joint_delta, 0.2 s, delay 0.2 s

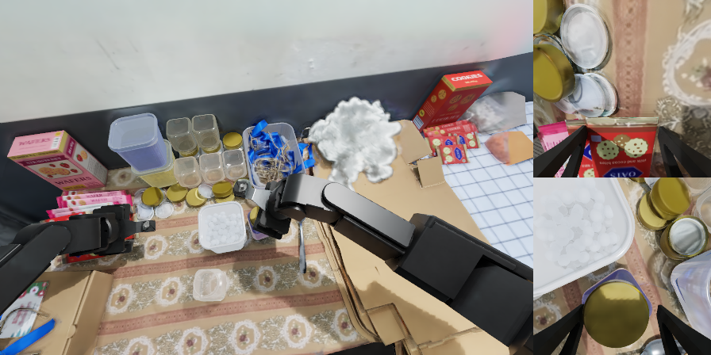R joints -23 17 58 -93 -28 19 68, 429 30 83, 12 39 -91, 96 -27 1, 70. L joints -4 -47 -20 92 -18 -44 -29, 422 385 26, 39 5 -92, -91 -10 -39, 69. Torso joints 212. Base. Camera 220 24 628, 50 0 -86, -1 -100 0

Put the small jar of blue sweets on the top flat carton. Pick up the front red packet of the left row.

R500500500500499497499489 L500501499498500501500488 B500500500
